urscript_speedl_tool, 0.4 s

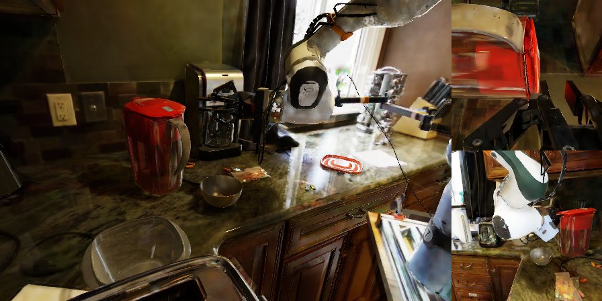R -59 138 692, -99 1 10, -1 -100 -1, 21. Camera 413, 1 37 93, 100 -4 0

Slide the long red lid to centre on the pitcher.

speedl(in_tool([0.002, 0.017, -0.017, 0.00, 0.00, 0.00]), a=5)
rq_move(101)
